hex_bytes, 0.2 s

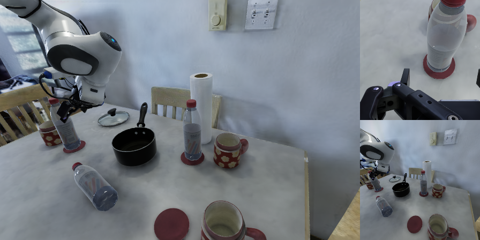R -422 280 595, -67 73 16, 30 6 95, 88. Camera 452, -3 48 88, 100 7 0

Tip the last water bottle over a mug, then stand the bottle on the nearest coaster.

6B06C87BC7814F793D00C
